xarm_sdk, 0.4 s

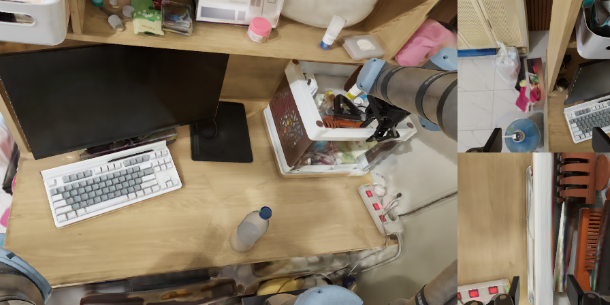R 485 -688 277, 8 0 -100, 100 1 8, 50. L 373 368 627, 49 2 -87, 2 -100 -1, 88. Camera -7 10 947, 51 -29 -81, -16 -96 24
right.set_servo_cartesian([484.8, -687.6, 277.5, 175.5, 0.1, 90.4])
right.set_gripper_position(490)
left.set_servo_cartesian([372.5, 368.3, 626.5, -179.4, -29.2, 0.7])
left.set_gripper_position(850)

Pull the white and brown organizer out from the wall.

right.set_servo_cartesian([484.2, -686.2, 274.3, 175.6, 0.1, 90.4])
right.set_gripper_position(489)
